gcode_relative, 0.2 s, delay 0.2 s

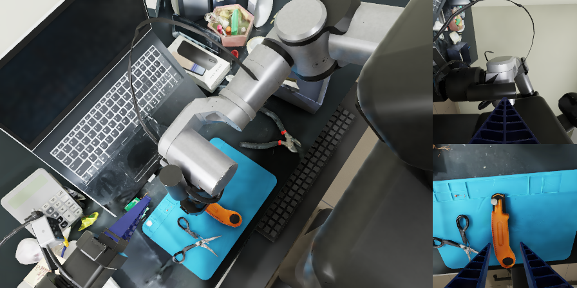R 271 74 56, 0 -1 -100, -6 -100 1, 46. L 310 184 347, 5 -100 0, -3 0 100, 0. Camera 149 219 955, 20 -27 -94, -81 -59 0

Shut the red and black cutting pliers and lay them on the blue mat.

T1 G91 G1 X-2.7 Y-14.5 Z-0.1 A-0.1 B0.3 C-3.9 S103.4
